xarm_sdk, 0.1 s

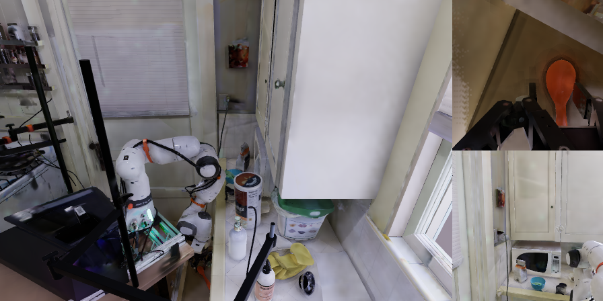R 173 -208 -329, -19 -5 -98, 94 -31 -16, 46. Camera -361 -999 892, 60 65 -46, 73 -68 0
arm.set_servo_cartesian([173.4, -207.6, -329.3, -170.7, 6.0, 72.7])
arm.set_gripper_position(438)

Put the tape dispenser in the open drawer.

arm.set_servo_cartesian([175.1, -208.2, -322.0, -170.6, 6.5, 73.6])
